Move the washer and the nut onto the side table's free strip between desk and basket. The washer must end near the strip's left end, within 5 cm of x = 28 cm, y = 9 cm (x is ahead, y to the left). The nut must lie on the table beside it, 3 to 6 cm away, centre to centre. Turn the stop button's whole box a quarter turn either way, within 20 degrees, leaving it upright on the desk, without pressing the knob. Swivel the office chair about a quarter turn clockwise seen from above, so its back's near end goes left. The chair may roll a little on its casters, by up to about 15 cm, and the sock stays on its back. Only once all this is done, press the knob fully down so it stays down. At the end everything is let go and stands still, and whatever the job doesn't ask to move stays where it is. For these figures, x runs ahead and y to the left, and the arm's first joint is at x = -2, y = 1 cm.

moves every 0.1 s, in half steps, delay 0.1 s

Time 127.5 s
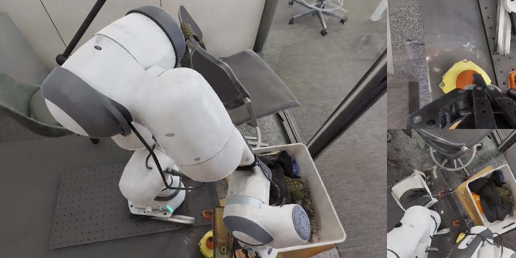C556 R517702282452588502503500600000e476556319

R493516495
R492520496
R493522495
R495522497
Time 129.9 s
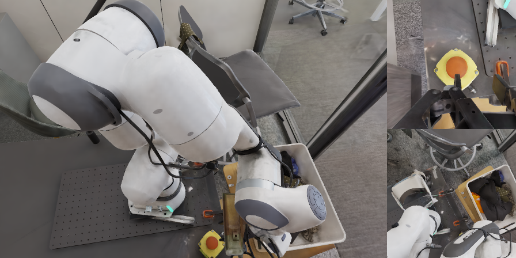C556 R524692287454589498502503600050e469556323

R506486516505504503516
R504488515505504503508
R504488515505504503500
R504488515505504503500
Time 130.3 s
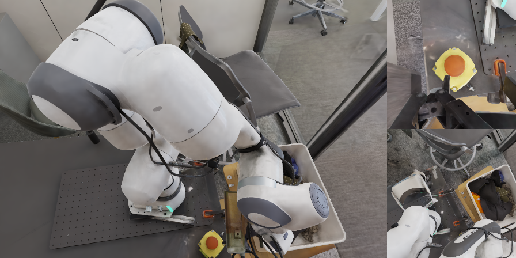C556 R525692288454589498502503600071e469556323

R505488512
R505492506
R503496503
hold
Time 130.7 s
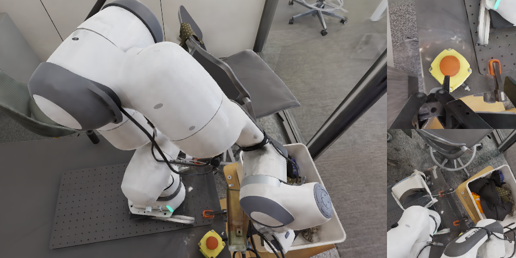C556 R526690290453588501504501600071e469556323

hold
hold
hold
hold
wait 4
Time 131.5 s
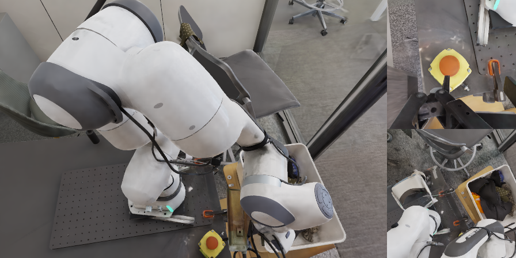C556 R526690290453588501504501600071e469556323

hold
hold
hold
hold
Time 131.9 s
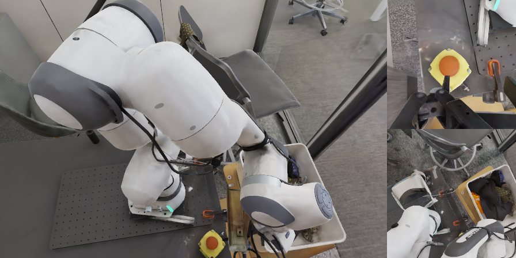C556 R526690290452588501503500600071e469556323

hold
hold
hold
hold
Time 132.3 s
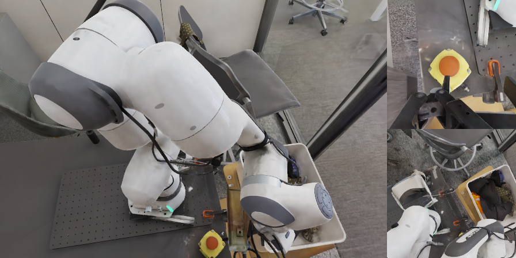C556 R525690290452588501503500600071e469556323

done
